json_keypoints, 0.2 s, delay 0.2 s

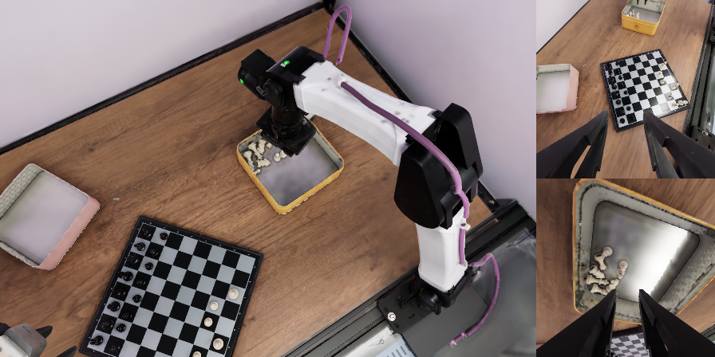R 401 -211 83, -1 0 -100, -93 -36 1, 28. L 258 272 204, 27 -61 -75, -91 -42 1, 43. Camera 152 -9 750, 29 -19 -94, -52 -86 2
{"right": {"points": [401.7, -210.2, 202.7, 423.2, -202.0, 82.5, 378.5, -219.1, 82.9]}, "left": {"points": [225.4, 345.1, 293.3, 229.4, 258.8, 204.2, 286.7, 285.6, 203.2]}}

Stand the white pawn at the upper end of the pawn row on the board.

{"right": {"points": [410.6, -218.4, 194.0, 432.4, -210.4, 73.9, 387.1, -227.3, 74.2]}, "left": {"points": [225.7, 345.3, 293.1, 229.4, 259.0, 204.0, 286.9, 285.8, 203.0]}}
